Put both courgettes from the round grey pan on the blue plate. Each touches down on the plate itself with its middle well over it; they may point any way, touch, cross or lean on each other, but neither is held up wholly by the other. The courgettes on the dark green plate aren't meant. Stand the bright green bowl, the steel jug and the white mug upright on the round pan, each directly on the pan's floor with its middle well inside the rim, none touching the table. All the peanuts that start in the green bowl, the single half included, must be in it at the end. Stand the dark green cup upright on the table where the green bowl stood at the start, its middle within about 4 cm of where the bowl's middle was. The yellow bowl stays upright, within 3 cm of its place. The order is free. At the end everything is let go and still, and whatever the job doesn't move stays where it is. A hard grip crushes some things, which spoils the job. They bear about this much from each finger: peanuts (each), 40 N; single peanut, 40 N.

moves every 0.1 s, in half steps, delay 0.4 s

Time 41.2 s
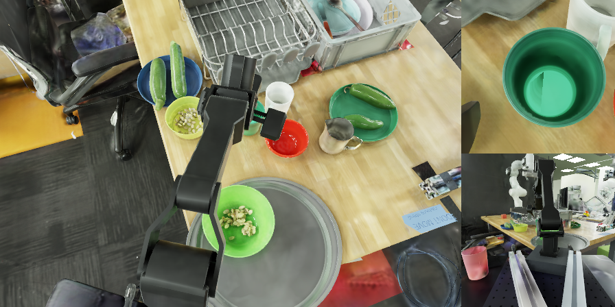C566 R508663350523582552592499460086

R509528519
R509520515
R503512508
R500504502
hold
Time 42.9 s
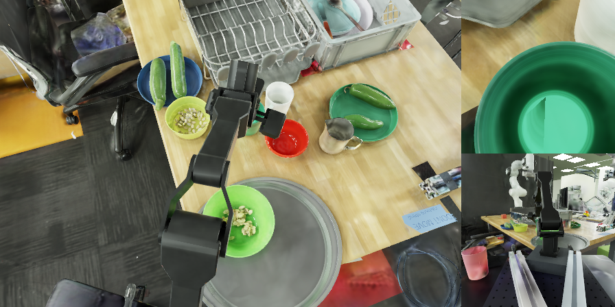C566 R511676358525582551590499457069

R499486494500500500494
R496472488500500500505
R486456478
R479452469500498500500
R461456450500494500500
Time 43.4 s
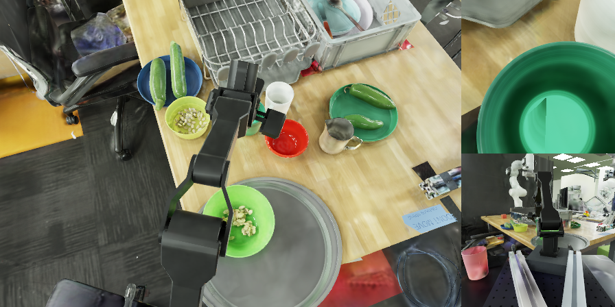C566 R511676358525582551590499457067

R451462435500492500500
R439480427498492500500
R438490429500490500500
R448508440500492500500
R455516451500492500500
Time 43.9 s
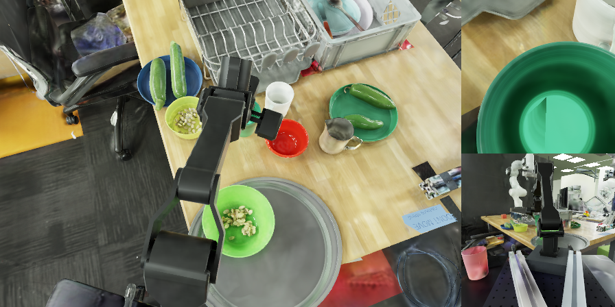C566 R506665350524582552591499459067

R475524470
R485528484500496500500
R495516497
R498506498
hold
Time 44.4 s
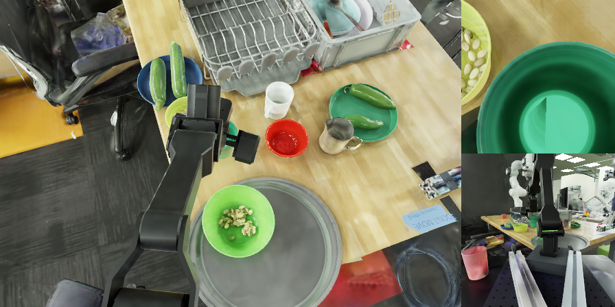C566 R492665335520582553594499466067

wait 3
R498516502
R500530502
R500538500
R500536500
R500528500
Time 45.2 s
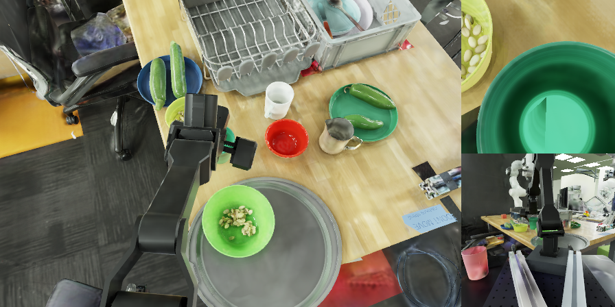C566 R492667334520582554594499467067

R500522500
R500514500
R500504500
hold
hold
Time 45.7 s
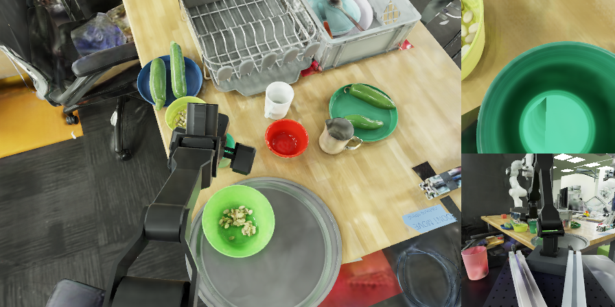C566 R492675334520582554594499467067

R500496498500500500519
R499488496500500500519
R499484494500500500512
R499484494
R499486494
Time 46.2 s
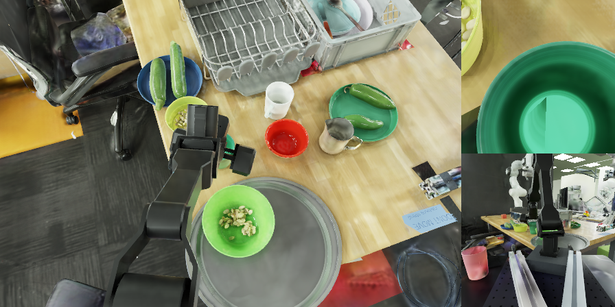C566 R492676333520582553594499467071

R497484494
R498450488
R497418480
R534420511504502499500
R574438543506504497500
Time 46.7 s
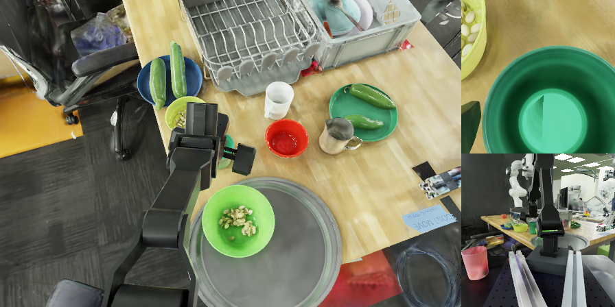C566 R491672332520582554594499467086

R603470570508504497500
R607496582506502497500
R601510583504502497500
R594508578504502497500
R576514567504502497500
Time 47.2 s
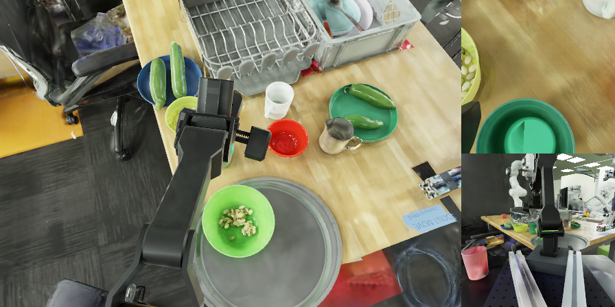C566 R501656337522580556594499465086

R560522557504502499500
R535526543
R520526533502500500500
R509516517
R503506504
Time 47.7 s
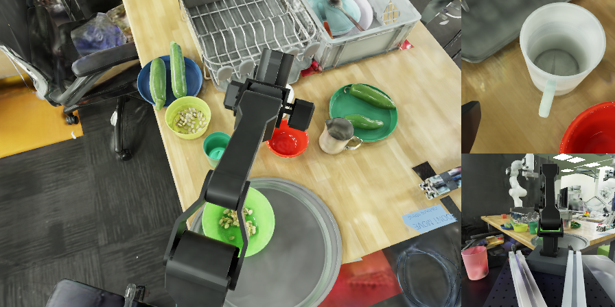C566 R524659356524578558593499463086

hold
hold
hold
hold
R504516512506500499500
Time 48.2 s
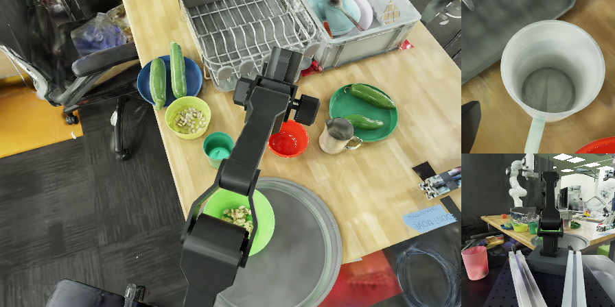C566 R527664361524577559593499463086

R504532524512500496500
R508542535513500496500
R510548539510500496500
R510540537
R509530533
R508520525
R505516519
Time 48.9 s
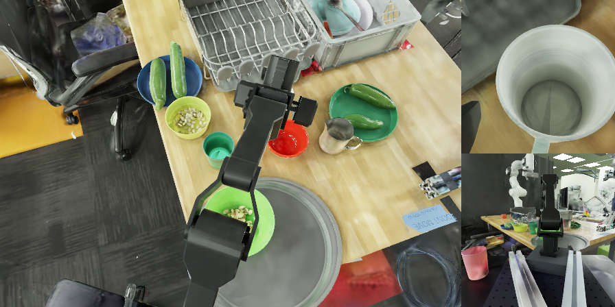C566 R528670366526572564593500463086

R504510510
R501504504
hold
hold
R500502500500500500492
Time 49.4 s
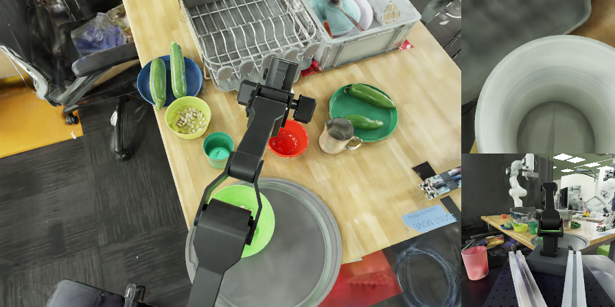C566 R530676372526571565593500463086

R500502500500500500492
R500500500500500500485
R500500500500500500485
R500500500500500500485
R500500500500500500485
R500500500500500500485
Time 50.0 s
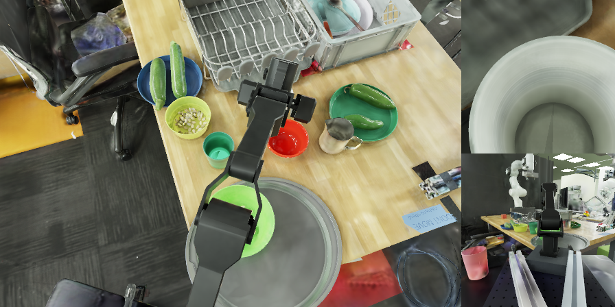C566 R530677372526571565593500463073

R500500500500500500485
R500500500500500500492
R500500500500500500492
R500482500500500500492
R500466498
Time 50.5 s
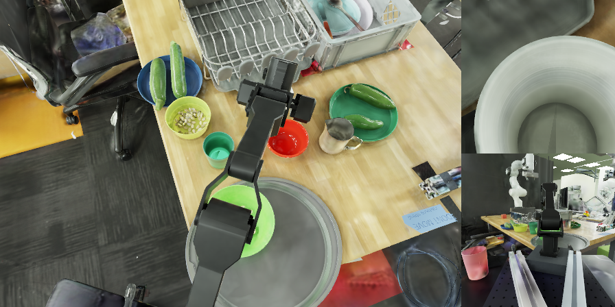C566 R530677372526571565593500464065

R499442494502502500490
R498424490
R497414468500506500490
R500406449500508500490
R496426414500510500490
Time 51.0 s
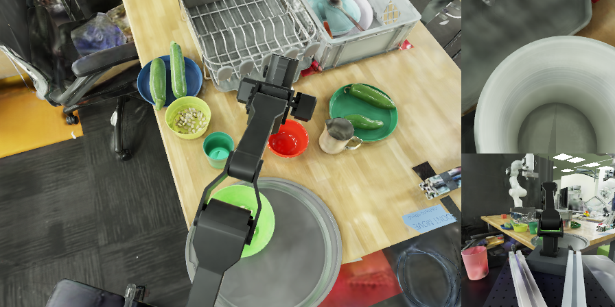C566 R530673372526572565593500463065

R496448389500510500490
R495482373500510500490
R497498369500510500490
R497508369500510500490
R495510369500510500490
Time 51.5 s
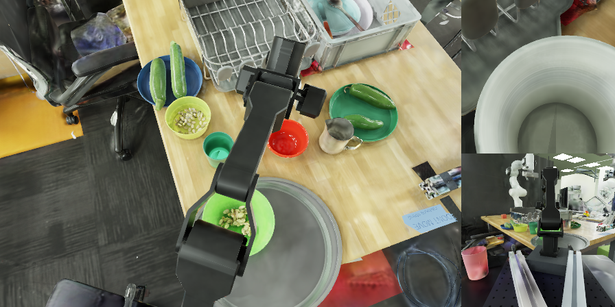C566 R529653359530571564591500458065

R497510369500508500490
R496510367500508500490
R496508367500510500490
R495508369500508500490
R495508369500508500490
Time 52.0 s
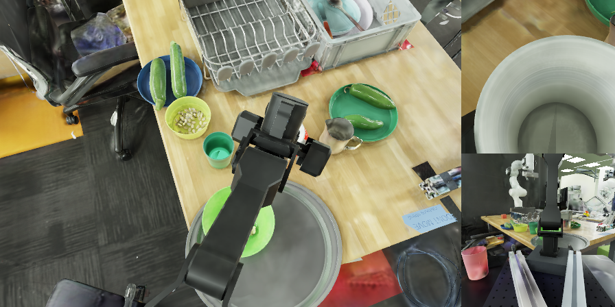C566 R529651326535571561587499450065

R495508369500508500490
R496512367500510498490
R496514367498510498490
R497526381498508498490
R497536393500506500490
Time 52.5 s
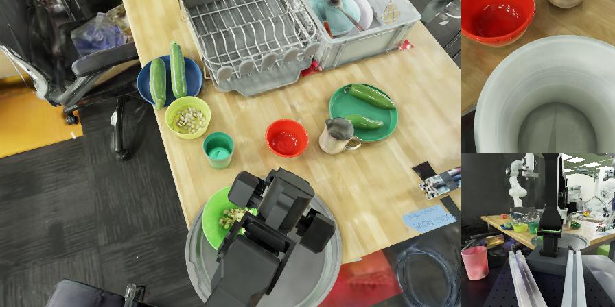C566 R528652293540571558582500443065

R498550423
R497556446500502500490
R498550474
R500540490
R502522498
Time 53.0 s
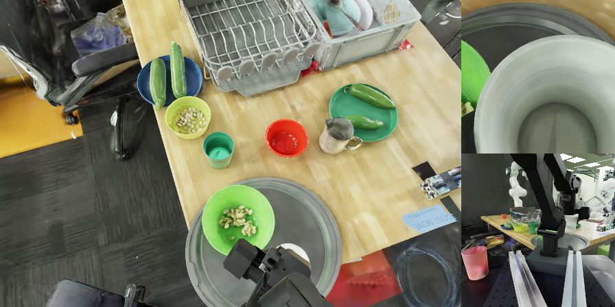C566 R527658263544571555578500437065

R500508500
hold
hold
hold
hold
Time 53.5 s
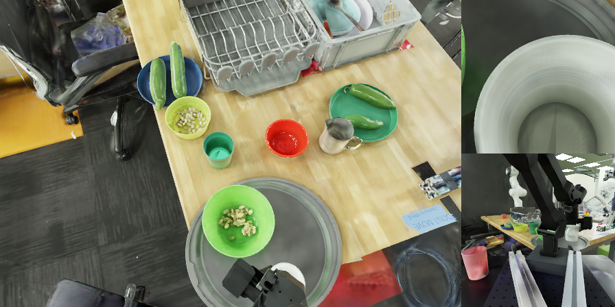C566 R527667257544571555577500437065

R500514500
R500532500
R500538500
R502534500
R500526500
R500520500
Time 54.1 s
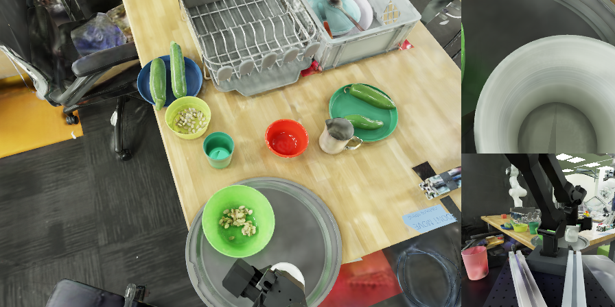C566 R527669258544571555578500437065

R500512500
R500504500
hold
hold
hold
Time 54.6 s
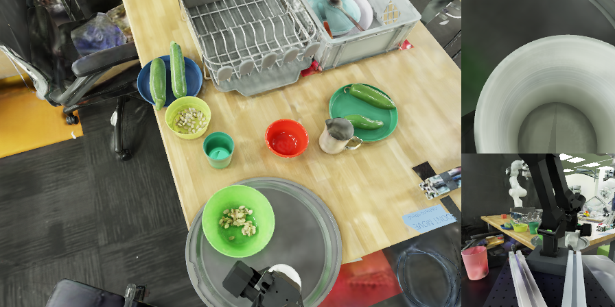C566 R527676258544571555578500437065

hold
R500494498500502500521
R497488496498502500521
R497482496500502500516
R497482496
R497484496
R498482498
